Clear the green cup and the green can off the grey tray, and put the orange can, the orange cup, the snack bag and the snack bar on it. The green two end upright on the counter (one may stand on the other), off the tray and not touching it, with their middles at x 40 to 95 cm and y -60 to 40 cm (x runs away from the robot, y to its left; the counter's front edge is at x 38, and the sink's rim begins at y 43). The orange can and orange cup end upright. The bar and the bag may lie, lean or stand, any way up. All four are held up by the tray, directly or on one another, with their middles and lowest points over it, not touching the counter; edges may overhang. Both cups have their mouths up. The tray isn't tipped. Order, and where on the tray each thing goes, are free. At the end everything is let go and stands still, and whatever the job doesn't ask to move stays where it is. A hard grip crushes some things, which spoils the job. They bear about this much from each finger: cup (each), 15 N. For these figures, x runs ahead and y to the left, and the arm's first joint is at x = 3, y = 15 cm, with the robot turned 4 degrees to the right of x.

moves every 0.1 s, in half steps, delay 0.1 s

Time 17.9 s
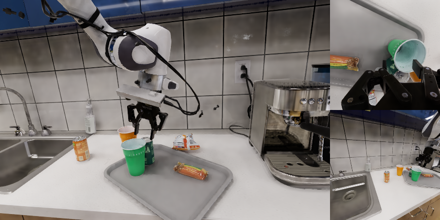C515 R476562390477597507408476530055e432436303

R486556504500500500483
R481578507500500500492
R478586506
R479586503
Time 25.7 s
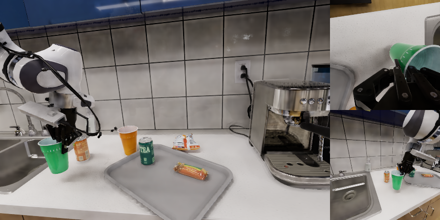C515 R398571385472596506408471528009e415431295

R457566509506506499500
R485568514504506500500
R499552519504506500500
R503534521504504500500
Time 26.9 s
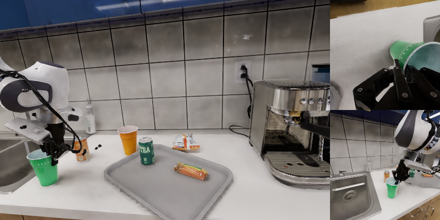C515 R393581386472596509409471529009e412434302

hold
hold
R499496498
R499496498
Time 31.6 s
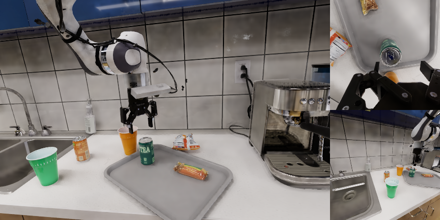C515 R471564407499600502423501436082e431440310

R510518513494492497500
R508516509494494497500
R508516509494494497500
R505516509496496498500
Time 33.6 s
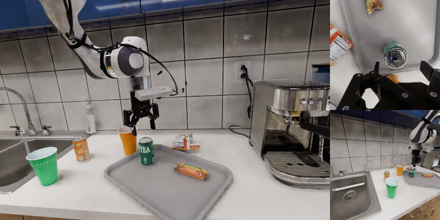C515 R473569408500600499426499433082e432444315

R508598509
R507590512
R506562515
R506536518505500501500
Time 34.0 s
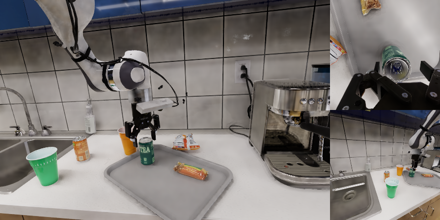C515 R473580407501600497426498433082e433447319

R504518519507500500500
R505510520507500500500
R505510520507500500500
R504512519507500500500
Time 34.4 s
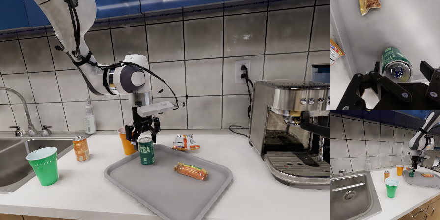C515 R473581407501600497426499433082e434448320

R503512517505500501500
R500512512
R501510509
R500506504
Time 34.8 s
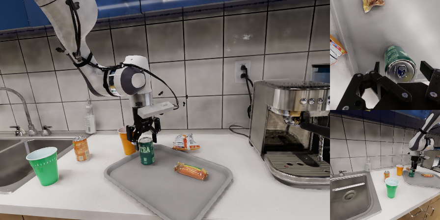C515 R474582409501600499426500433082e434449320

R499502503
hold
hold
hold
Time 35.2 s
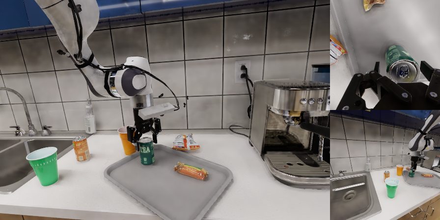C515 R474583409500600500426500433082e435449321

hold
hold
R499498498500500500460
R499498498500500500460
R499498498500500500460
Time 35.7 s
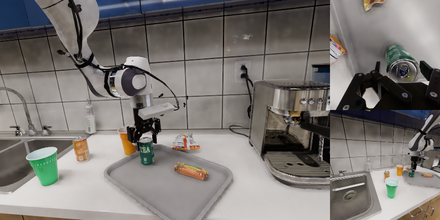C515 R474583410500600500426500433075e435449321

R499498498500500500460
R499498498500500500460
R499498498500500500460
R499498498500500500460
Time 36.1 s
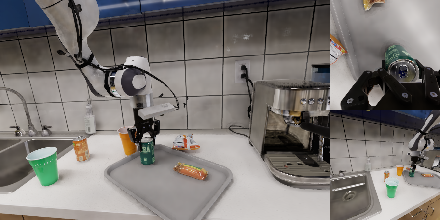C515 R474583410500600500426500433059e435449321

R499498498500500500460
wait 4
R498476497
R498454497
R465428479
R433408460
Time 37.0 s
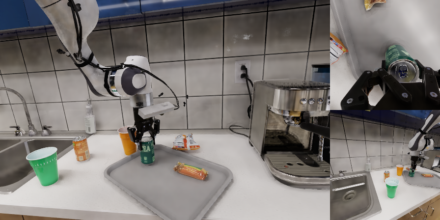C515 R474581410500600501426501433059e434448320

R383414431
R349428408
R330450391
R327468383496504498490
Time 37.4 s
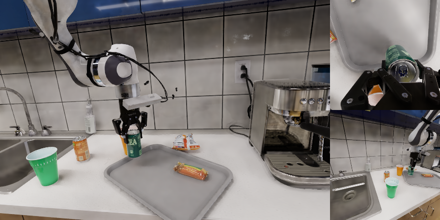C515 R458572405498600501427500432059e428440311

R336482385499504494490
R345492389500504493490
R358508400503504494490
R370518409503504494490
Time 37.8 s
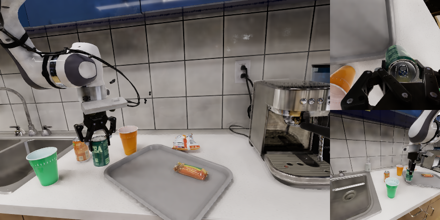C515 R428572388497600498427497432059e420432299

R404538431503504494490
R435552452503504494490
R471548475503504494490
R494542494504504495490
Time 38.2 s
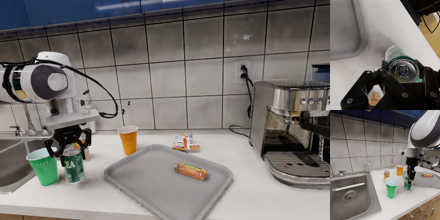C515 R414579378498600498427497432059e417431297

R504530507504502495490
R504520511504502495490
R505510513
R504502511
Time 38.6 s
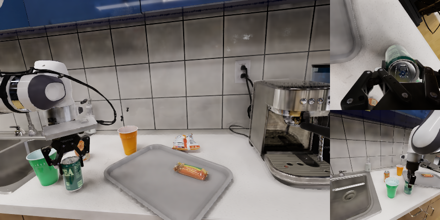C515 R414583377498600499426498432059e416432299

R504498511
R504498511
R504498511
R503498510
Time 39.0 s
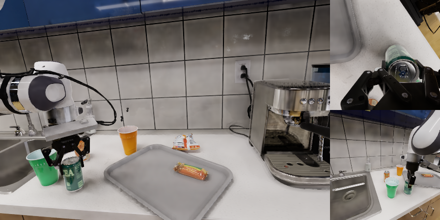C515 R414583377499600500426499432059e416432299

R502498508
R501500506
R501500506
R500500504
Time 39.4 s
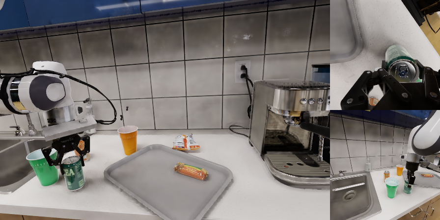C515 R415583378500600500426500433059e416432300

hold
hold
hold
hold
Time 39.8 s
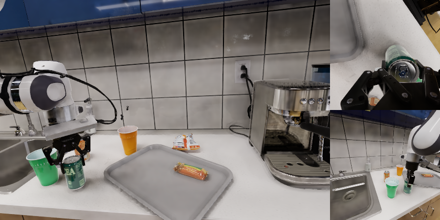C515 R415583379500600500426500433059e416432300

hold
hold
hold
hold
R502498499500500500523
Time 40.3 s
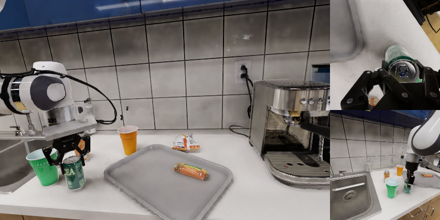C515 R415583379500600500426500433059e416433300

R502498499500500500523
R502498499498500501523
R501498497498500501517
R500480496498500501509
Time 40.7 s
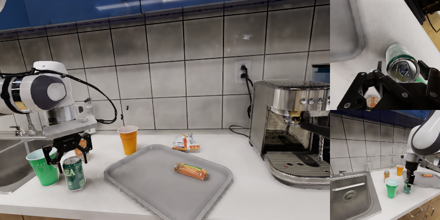C515 R415583379500600501426501433081e416432300

R500460493
R498424497
R496394498497502499500
R483388531497506499500
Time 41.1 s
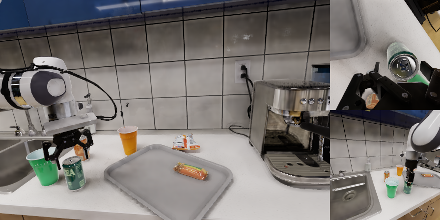C515 R415577381500600501426501433082e416431296

R469394562498510501500
R453424602498512501500
R441456629496516500500
R435488647494518501500
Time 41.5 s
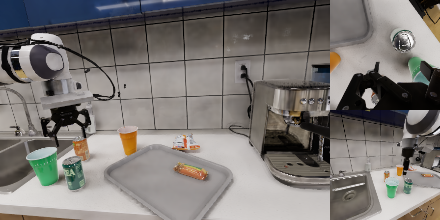C515 R411562391500600503423502437082e415430293

R433512659493518500500
R439532654493516500500
R446542645493514500500
R459552612493510500500
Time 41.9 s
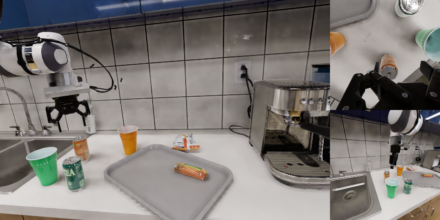C515 R401560414500600503417502444082e413437307

R471554584493506500500
R483544550493504500500
R489530525493502500500
R493516509494502501500
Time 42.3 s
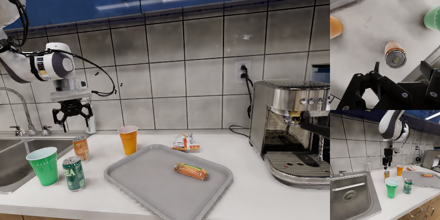C515 R398565424500600502415501447082e411444317

R494508501
R495506496
R494508494
R495508496
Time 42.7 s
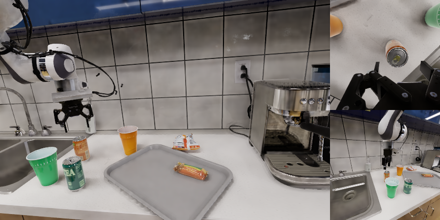C515 R398566425500600501415501447082e411445319

R496508498
R497506499
hold
hold
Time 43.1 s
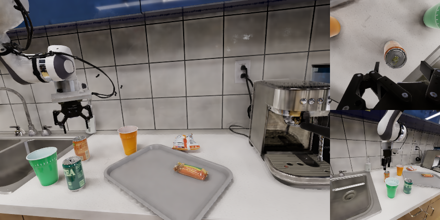C515 R397567425500600500415500447082e411446320

hold
hold
hold
hold
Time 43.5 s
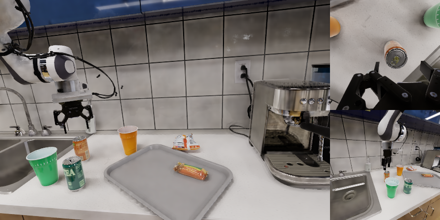C515 R397567425500600500415500447082e411447321

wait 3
R503520501
R504542502
R504572502
R503594505
R502592511
R503580512506498499500
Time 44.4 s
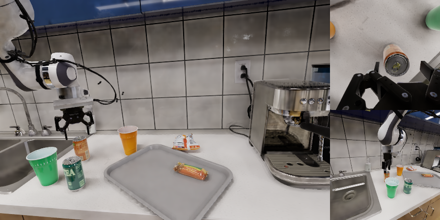C515 R398576424500600497415498447082e411449323

R502550515506498499500
R502524515506498499500
R503506517508498498500
R503500517508498498500
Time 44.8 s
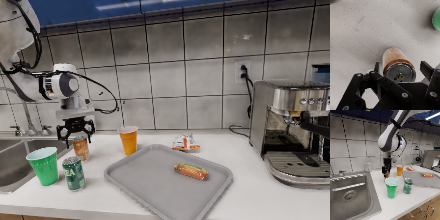C515 R397584423500600496415498448082e411453327

R504500514508498498500
R503502512506498499500
R503504510
R503504505
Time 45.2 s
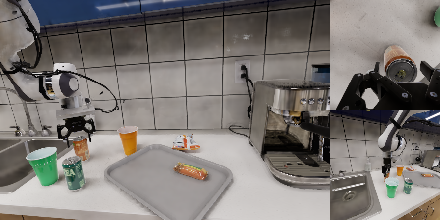C515 R397583425500600499415499447082e411453327

R504506502
R503504498
R503502498
hold
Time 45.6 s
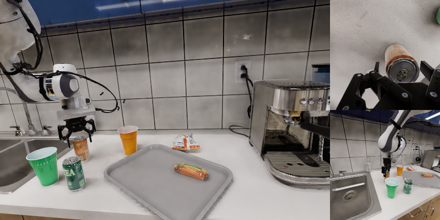C515 R398584426500600499415500447082e411453327

hold
hold
hold
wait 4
R499498498500500500460
